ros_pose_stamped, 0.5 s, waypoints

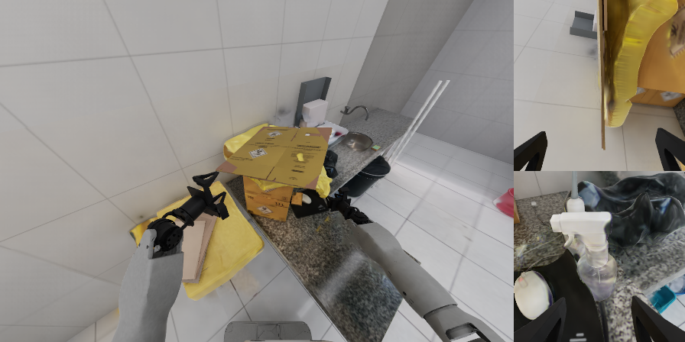R 685 -365 113, 93 14 -35, 15 -99 0, 53. L 503 190 428, 86 -50 -8, -17 -13 -98, 89. Base. Camera 155 60 830, 72 0 -70, 0 -100 0
right_pose: {position: {x: 0.6846, y: -0.3648, z: 0.1133}, orientation: {x: -0.820, y: -0.061, z: -0.567, w: 0.042}}
right_gripper: {position: 0.0533}
left_pose: {position: {x: 0.5029, y: 0.1904, z: 0.4279}, orientation: {x: -0.428, y: 0.599, z: -0.616, w: 0.281}}
left_gripper: {position: 0.0885}
base: {forward: 0.0000, left: 0.0000, turn_left: 0.000}

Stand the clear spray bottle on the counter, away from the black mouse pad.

right_pose: {position: {x: 0.6917, y: -0.3628, z: 0.1098}, orientation: {x: -0.821, y: -0.060, z: -0.567, w: 0.042}}
right_gripper: {position: 0.0553}
left_pose: {position: {x: 0.5035, y: 0.1897, z: 0.4278}, orientation: {x: -0.431, y: 0.598, z: -0.615, w: 0.279}}
left_gripper: {position: 0.0900}
base: {forward: -0.0005, left: 0.0003, turn_left: 0.000}
